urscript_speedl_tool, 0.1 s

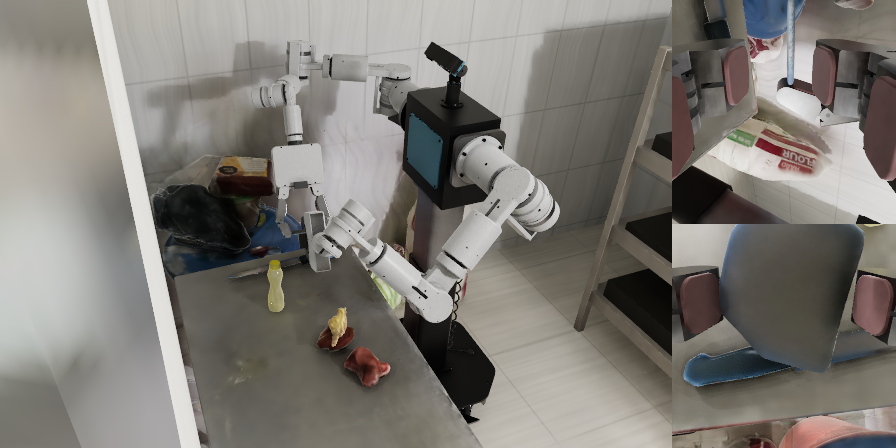R -101 1091 1539, 9 85 -52, -98 -1 -19, 71. L -84 1042 1460, -15 53 83, -10 -85 52, 53. Camera 1232, 0 56 83, 100 0 0

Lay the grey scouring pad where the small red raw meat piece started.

speedl(in_tool([0.000, 0.000, 0.000, 0.00, 0.00, 0.00]), a=5) # right
rq_move(82) # right
speedl(in_tool([-0.005, 0.005, 0.027, 0.00, 0.00, 0.00]), a=5) # left
rq_move(124) # left
